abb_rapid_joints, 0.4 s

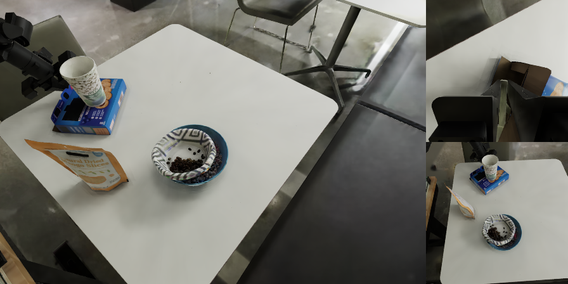R joints 46 137 108 -49 21 -17, 395 319 32, 40 -11 -91, 79 -46 40, 7. Camera 236 -405 572, 44 37 -82, 64 -77 0
MoveAbsJ [46.1,136.6,108.0,-49.0,21.4,-17.3], vmax, fine, tool0;
g_MoveTo 7.2;

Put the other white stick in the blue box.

g_MoveTo 22.5;
